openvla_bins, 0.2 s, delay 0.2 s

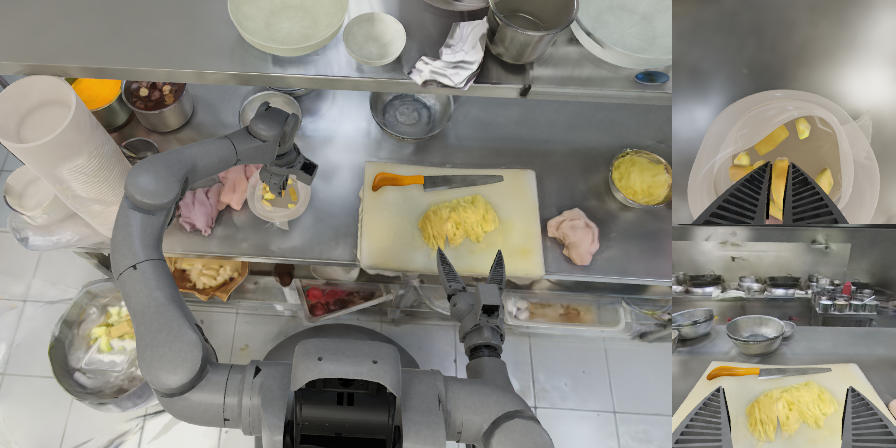R 290 66 1143, 6 -73 68, 100 4 -3, 119. L -149 -91 1403, -8 35 93, -40 85 -35, 15. Camera 1294, 0 -38 -93

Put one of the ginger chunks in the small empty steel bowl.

128 128 128 128 128 128 252 128 128 128 128 128 128 18
